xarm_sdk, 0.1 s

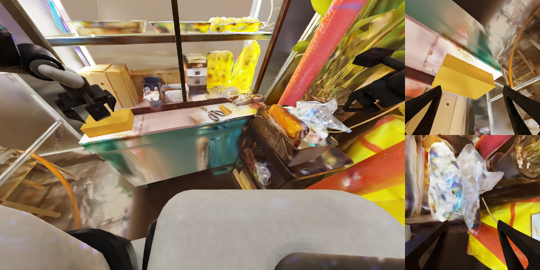R 368 -413 240, 53 -26 -81, 22 -88 42, 71. L 413 446 163, 19 23 -95, -77 64 1, 90. Base. Camera 63 60 411, 70 0 -71, 0 -100 0
right.set_servo_cartesian([367.6, -413.5, 239.9, 152.5, -24.0, 25.8])
right.set_gripper_position(672)
left.set_servo_cartesian([412.8, 445.7, 162.6, 179.6, 17.4, -129.9])
left.set_gripper_position(846)
base.move(0.0, 0.0, 0.0)

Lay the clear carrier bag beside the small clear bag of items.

right.set_servo_cartesian([367.0, -423.6, 214.4, 153.3, -20.3, 23.0])
right.set_gripper_position(681)
left.set_gripper_position(844)
